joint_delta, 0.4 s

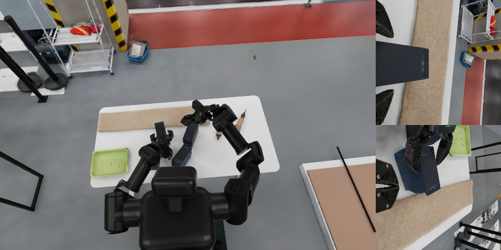R joints -54 -29 46 -74 -18 26 61, 580 -38 166, 14 79 -60, 99 -17 0, 0. L joints -20 13 -32 -105 57 41 67, 555 103 96, 77 15 -62, 19 -98 0, 83. Camera -157 -48 1408, 50 -2 -87, -6 -100 -2

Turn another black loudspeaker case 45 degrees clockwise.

L500500500500500499500460
